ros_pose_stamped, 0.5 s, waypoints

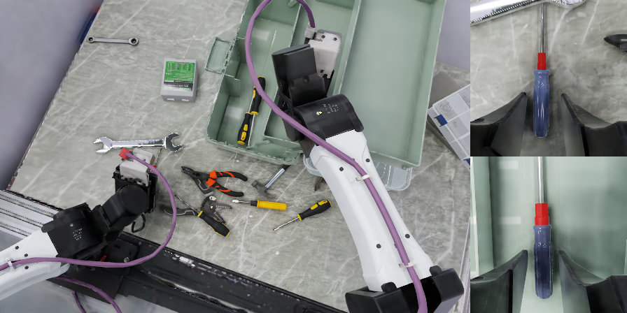R 450 -39 160, 67 -3 -74, 5 -99 9, 32. L 181 241 18, 71 3 -70, 5 -100 0, 36. Camera 160 16 763, 20 6 -98, 33 -95 1
right_pose: {position: {x: 0.4496, y: -0.0388, z: 0.1601}, orientation: {x: 0.932, y: 0.042, z: 0.359, w: 0.034}}
right_gripper: {position: 0.0324}
left_pose: {position: {x: 0.1812, y: 0.2406, z: 0.0183}, orientation: {x: -0.922, y: -0.025, z: -0.387, w: 0.008}}
left_gripper: {position: 0.0365}

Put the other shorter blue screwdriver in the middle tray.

right_pose: {position: {x: 0.4397, y: -0.0349, z: 0.2170}, orientation: {x: 0.931, y: 0.043, z: 0.360, w: 0.035}}
right_gripper: {position: 0.0322}
left_pose: {position: {x: 0.1788, y: 0.2412, z: 0.0153}, orientation: {x: -0.925, y: -0.024, z: -0.380, w: 0.010}}
left_gripper: {position: 0.0000}
